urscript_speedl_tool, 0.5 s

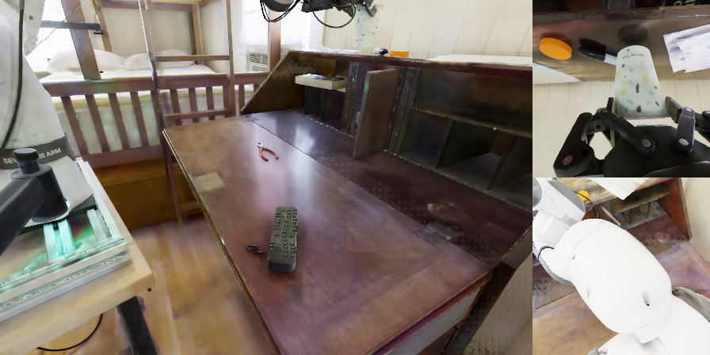R 304 -67 949, 76 56 32, -39 2 92, 80. Camera 296, 0 47 88, 100 0 0

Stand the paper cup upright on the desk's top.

speedl(in_tool([0.011, 0.001, 0.008, 0.00, 0.00, 0.00]), a=5)
rq_move(20)
